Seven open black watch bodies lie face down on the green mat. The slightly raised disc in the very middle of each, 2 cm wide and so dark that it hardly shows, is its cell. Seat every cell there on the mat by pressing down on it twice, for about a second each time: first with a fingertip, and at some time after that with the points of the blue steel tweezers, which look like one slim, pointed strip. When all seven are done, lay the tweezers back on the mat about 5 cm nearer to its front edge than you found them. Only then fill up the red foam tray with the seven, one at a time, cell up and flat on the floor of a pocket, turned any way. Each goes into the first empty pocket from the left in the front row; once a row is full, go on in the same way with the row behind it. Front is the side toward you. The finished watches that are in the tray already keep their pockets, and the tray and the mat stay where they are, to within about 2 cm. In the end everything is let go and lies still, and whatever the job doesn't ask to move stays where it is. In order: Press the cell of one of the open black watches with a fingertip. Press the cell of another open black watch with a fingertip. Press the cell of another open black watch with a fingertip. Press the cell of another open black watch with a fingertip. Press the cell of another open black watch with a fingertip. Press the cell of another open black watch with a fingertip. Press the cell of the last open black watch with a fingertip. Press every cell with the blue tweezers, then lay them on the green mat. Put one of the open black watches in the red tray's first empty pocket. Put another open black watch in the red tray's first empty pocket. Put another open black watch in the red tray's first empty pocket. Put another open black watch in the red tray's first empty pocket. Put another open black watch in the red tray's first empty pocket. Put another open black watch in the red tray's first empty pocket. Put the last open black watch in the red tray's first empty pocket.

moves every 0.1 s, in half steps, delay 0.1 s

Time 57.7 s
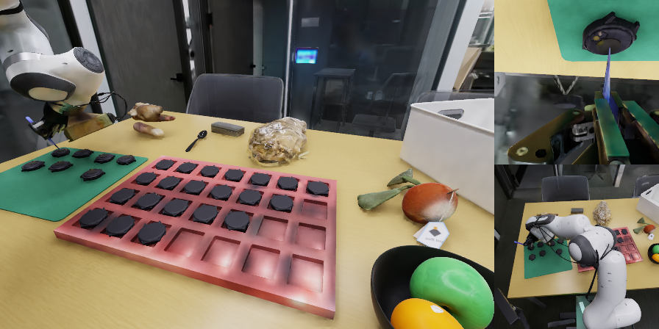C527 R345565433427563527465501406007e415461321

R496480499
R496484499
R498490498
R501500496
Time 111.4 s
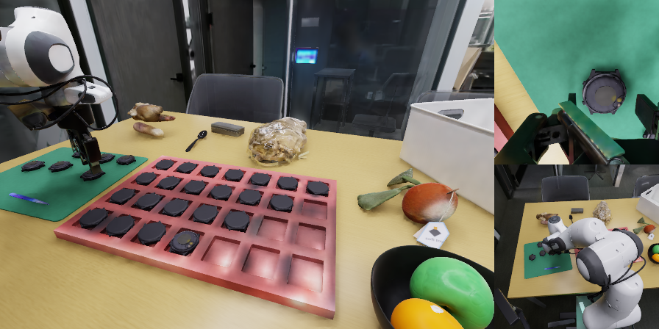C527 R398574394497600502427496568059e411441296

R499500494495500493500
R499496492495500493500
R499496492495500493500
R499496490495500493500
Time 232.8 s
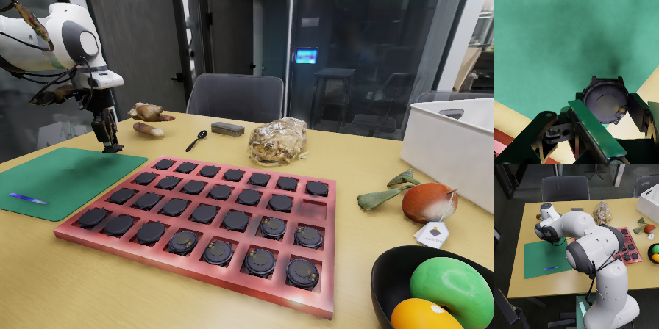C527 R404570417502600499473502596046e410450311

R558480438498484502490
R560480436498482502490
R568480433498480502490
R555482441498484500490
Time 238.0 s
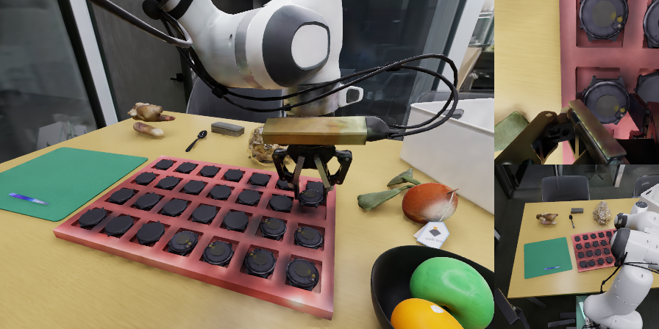C527 R531570350510599497406511533046e442447288

R509498491
R507500493
R507502495
R503500496
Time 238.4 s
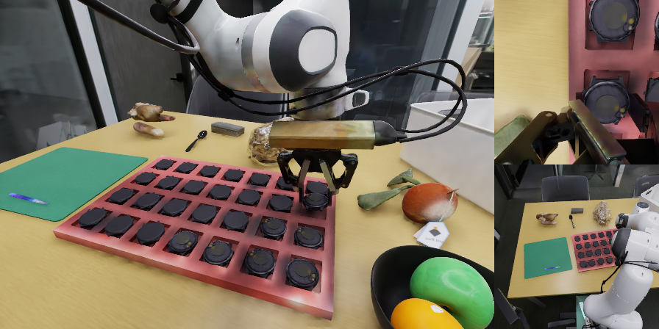C527 R533571349510599497406510533046e443448289

hold
R498492500
R496490501
R496490499
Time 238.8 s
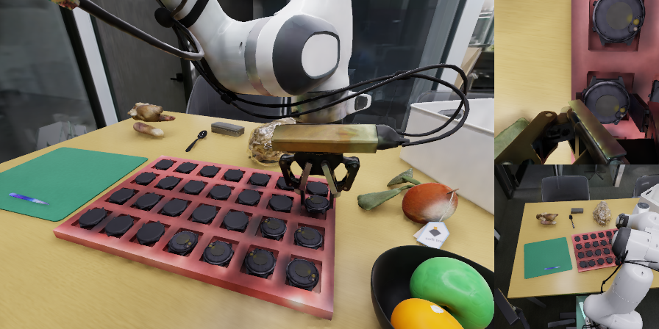C527 R534572349509599497406510533046e444448289

R496490499
R494492497
R495494495
R494496497
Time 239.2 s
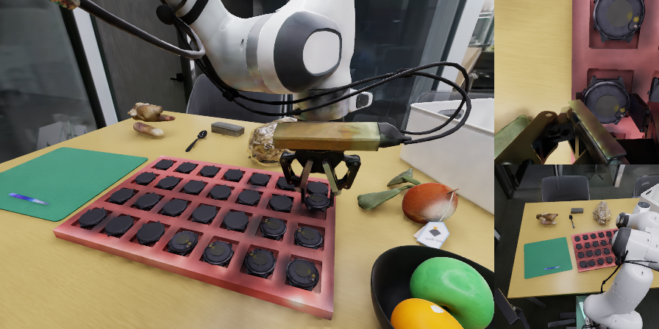C527 R534571349509600497406509532046e444449289

R494496497
R496498497
R496498497
R498498500
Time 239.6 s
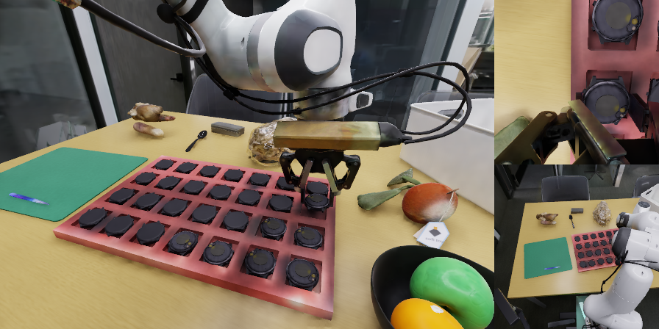C527 R533571349508600496406509532046e444448289

R498496500
R498498500
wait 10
R498508498
R498514498
R500512500
R502516500
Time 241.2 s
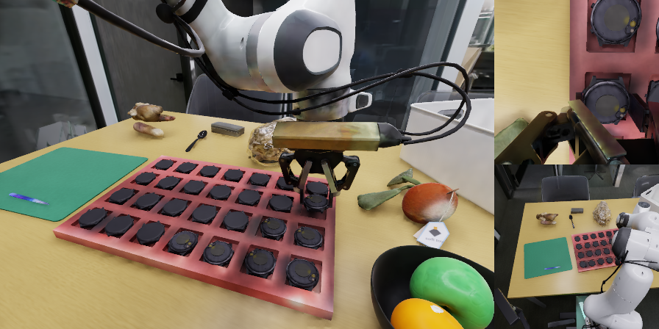C527 R533571348507600496406508532046e444448289

R506518503
R505518505
R507518507
R509516507
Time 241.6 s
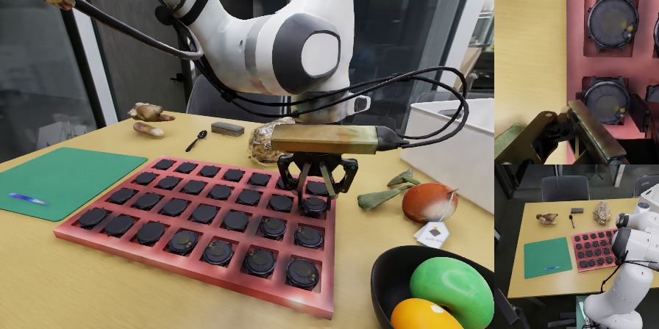C527 R532572347507600496406508532046e444448289

R509516509
R506514511
R504514513
R504514513
R504514513504500499490
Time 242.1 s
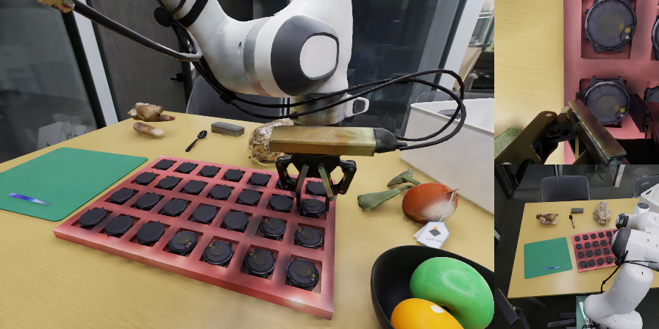C527 R531573347506600495406507532046e444448289

R506512513
R508510511
R508510511
R509510509
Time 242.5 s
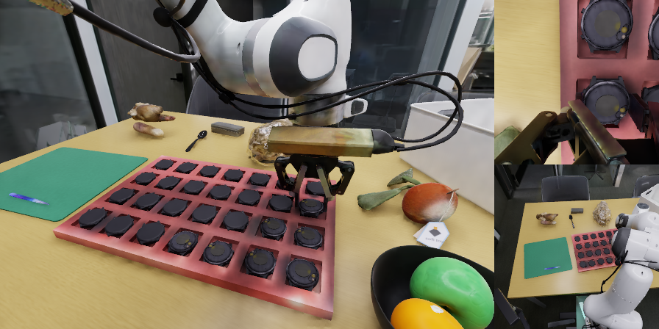C527 R530573348506600496406507533046e444448289

R509510509
R509510509
R507510509
R507508507
R507508507
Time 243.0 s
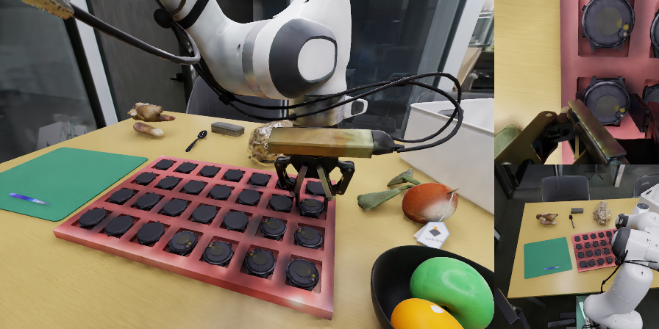C527 R531574348506600496406507532046e444449289

R507504505
R508502503
R510502503
R512504502
R510506501
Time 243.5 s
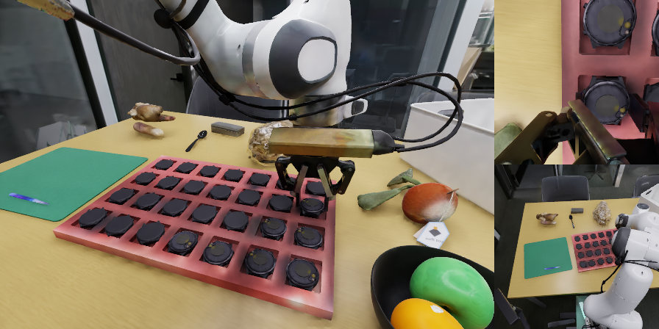C527 R531574349507600497406507532046e444449289

R510508501
R510508501
R510510501
R510510501
R510510501
R510510501
R510510501
R510510501
R510510501
R510510501
R510510501
R510502499
R510496499
R512496498
R514496498
R514500498
R514502498
R514506498
R514508498
R514508498
R514508498
R514508498
R514508498
R514508498
R514508498
R514508498
R514508498
R512504500503500507490
R508500501506500513490
R508502499507500519490
R508504499507500523490
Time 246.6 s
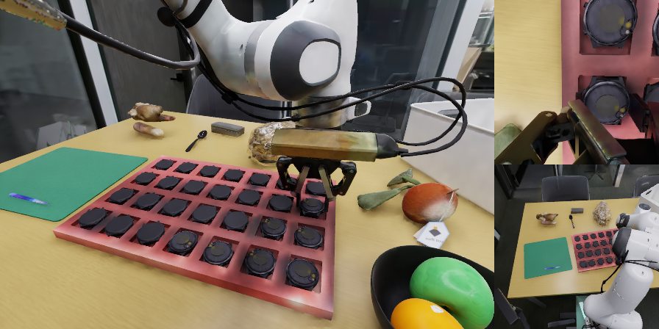C527 R531574349504600500405504532046e445449289

R508504499505500523490
R508502499503500521490
R506502499500500514490
R504500501497498510490
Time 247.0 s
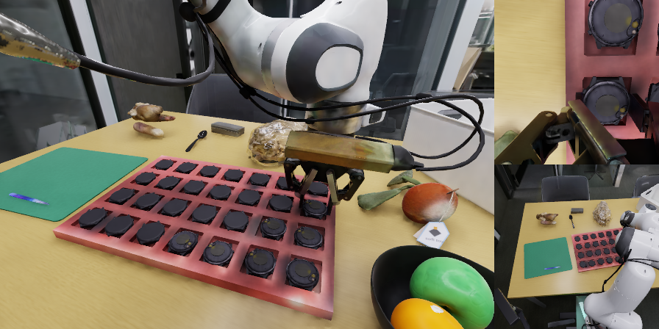C527 R533575348496600504406495533046e448451289

R502500500497498508490
R502500500497498506490
R502500500497498506490
hold
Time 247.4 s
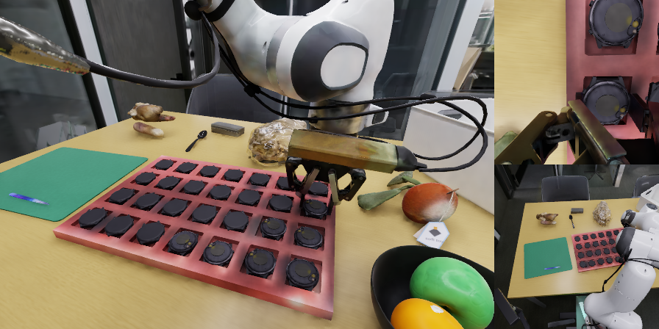C527 R533574348495600504406494533046e449451289

R500502502496498499490
R500506502495498495490
R500508502493498491490
R498510502492498489490
R498510502492500489490
R497510504493500491490
R497510504495500493490
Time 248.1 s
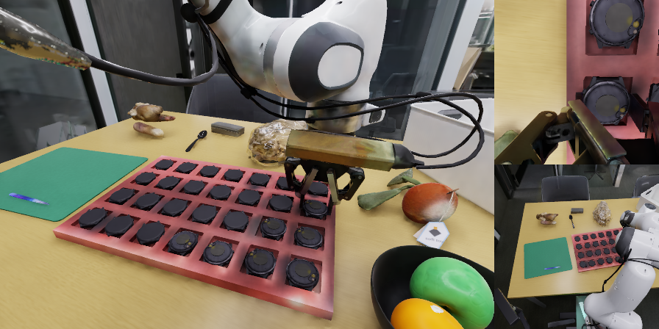C527 R533575348497600502405496532046e448451289

R497510504495500493490
R497510504495500493490
R497510504495500493490
R497510504495500493490
R497510504497500493490
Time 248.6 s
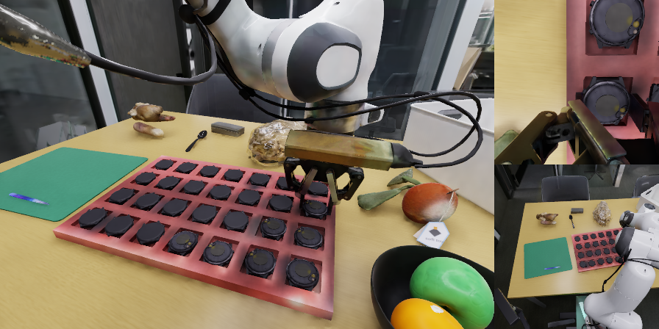C527 R533575348497600502405497532046e448451289

R497510504497500495490
R497510504497500495490
R497510504497500495490
R497510504497500495490
R497502504497500495490
R497496504497500495490
R497496504495500495514
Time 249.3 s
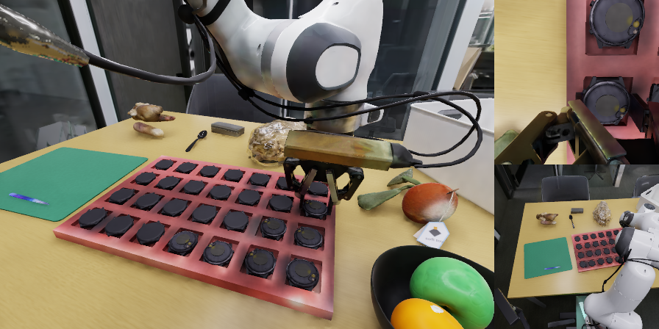C527 R533575348498600502405497532046e448451289

R497496504495500495507
R497496504495500495507
R498496500495500495500
R499468494494502497500
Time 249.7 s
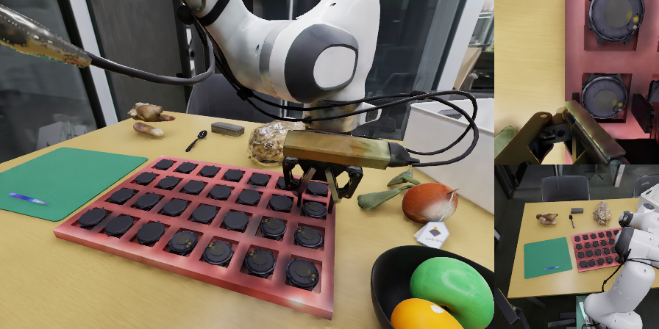C527 R532575350498600502405498532053e448451289

R499440492494502497500
R480422483496502497531
R460412472496500499531
R426398455494500501529
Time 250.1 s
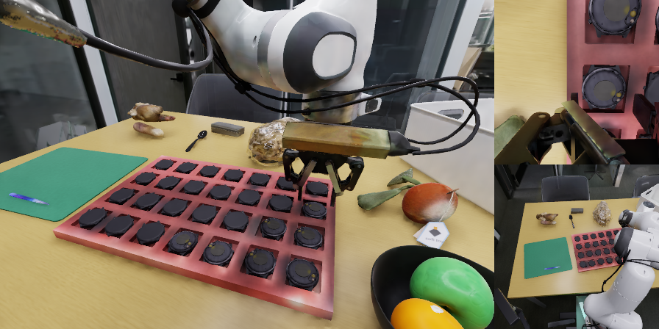C527 R533570350501600502405500532059e446449288

R400390439493500503520
R381380430493502503512
R402406439493502503500
R398406437493502503500
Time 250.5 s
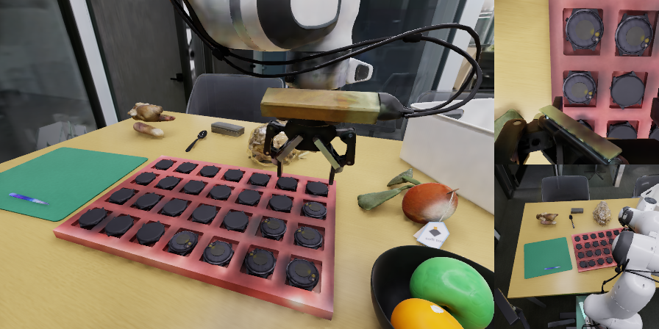C527 R524557347501600502405500532084e436441281

R394406434495500503500
R387398429495500503500
R379388426
R404412440
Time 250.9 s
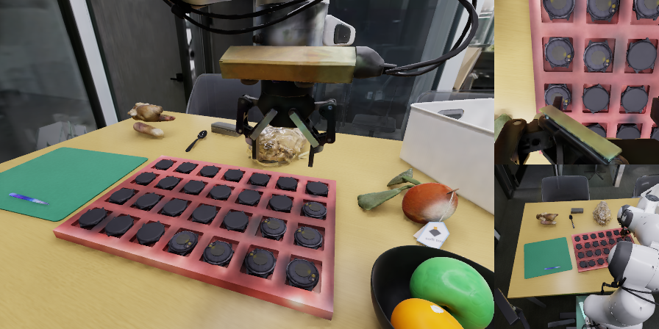C527 R512544341500600502405500532084e423435272

R402410439
R426440453
R447462464494502501500
R466482473494502501500
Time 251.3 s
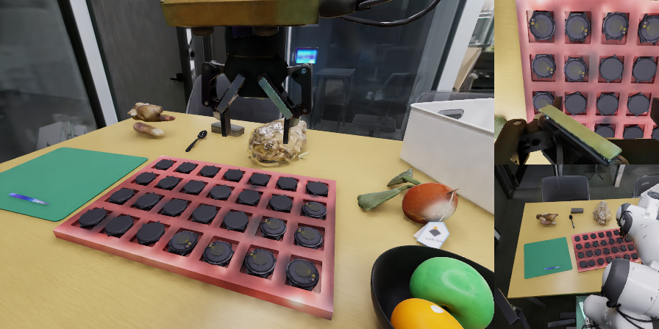C527 R502533335500600503405500532084e412432263

R477492478494500501500
R482496481493500503500
R484494484494500501500
R486490486
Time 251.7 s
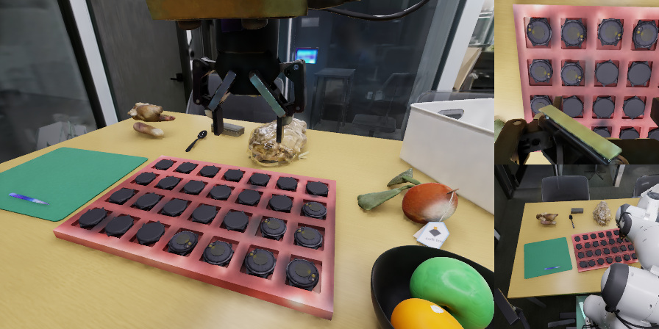C527 R500532334500600502405500532084e409431261

R489490490
R493492495
R496496499
hold
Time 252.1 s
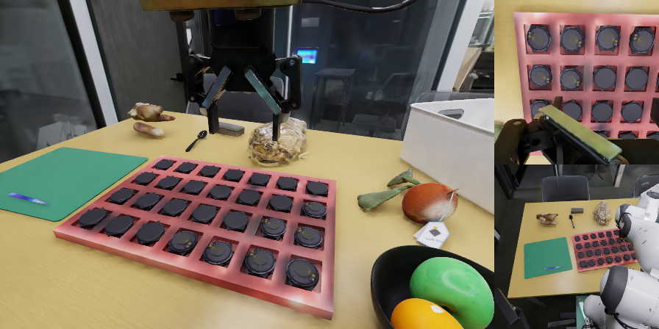C527 R498531332500600500405500533084e408431260

hold
R502504500
R502502500
R504502501
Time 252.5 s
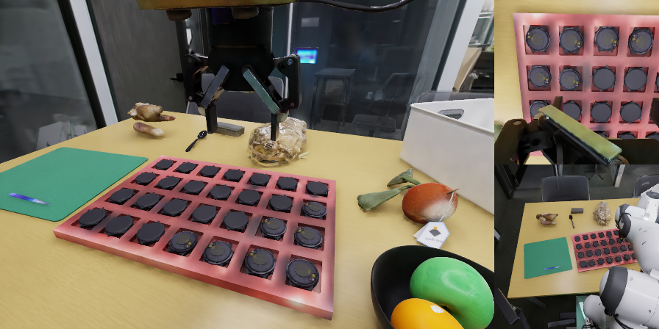C527 R498531332500600500405500533084e407431260

R504502503
R504502503
R504502503
R504502503
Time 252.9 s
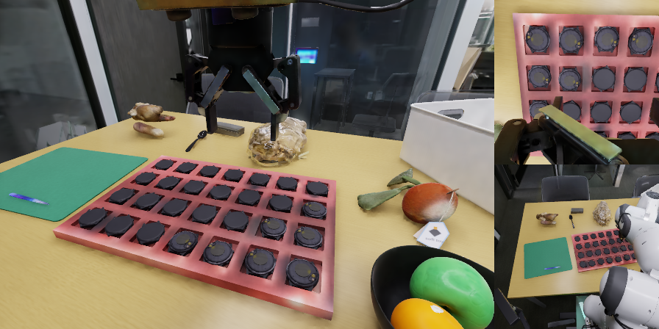C527 R498531332500600500405500533084e407431260

R504502503
R504502503
R504502503
R504500503
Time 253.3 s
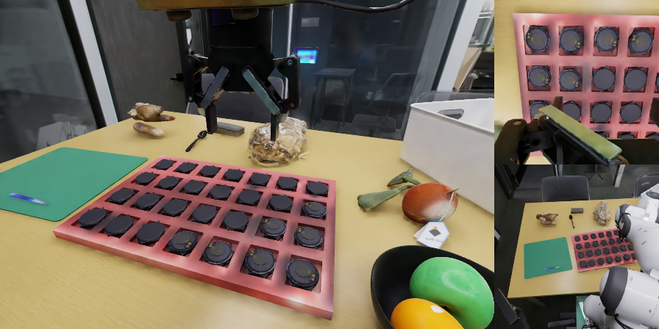C527 R498531332500600500405500533084e408431260

R504500503
R504498503
R504498503
R504498503
R504498503
R504498503
R504498503
done
